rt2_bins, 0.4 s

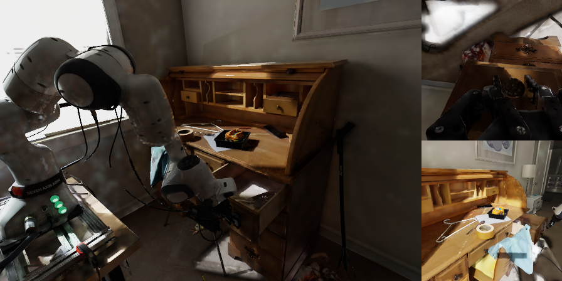R 437 -432 66, 39 -19 -90, 10 98 -17, 33. Camera -58 -791 666, 69 62 -38, 64 -76 -7

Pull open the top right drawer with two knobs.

0 94 130 128 129 136 126 255
